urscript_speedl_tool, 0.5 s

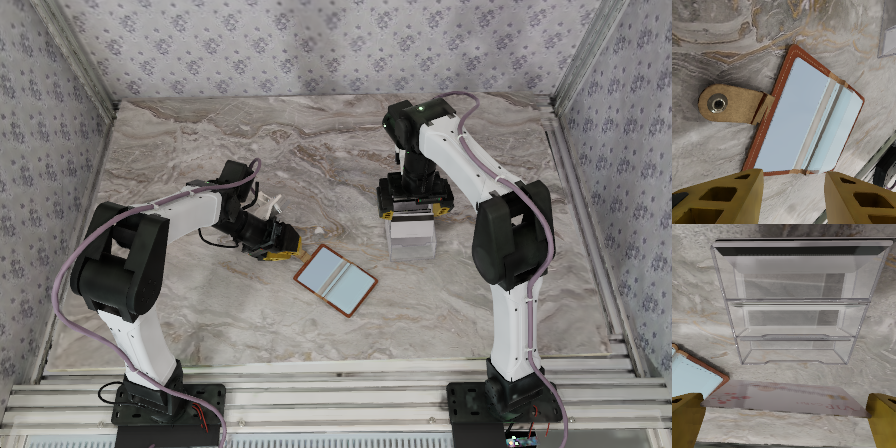R 146 848 509, 2 99 -11, 100 -1 8, 84. L -98 909 453, 70 71 -10, 70 -71 -9, 29. Camera 970, -1 87 50, 100 1 0

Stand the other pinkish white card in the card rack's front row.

speedl(in_tool([-0.007, 0.016, 0.027, 0.05, 0.41, -0.09]), a=5) # right
rq_move(32) # right
speedl(in_tool([0.000, 0.000, 0.000, 0.00, 0.00, 0.00]), a=5) # left
rq_move(179) # left
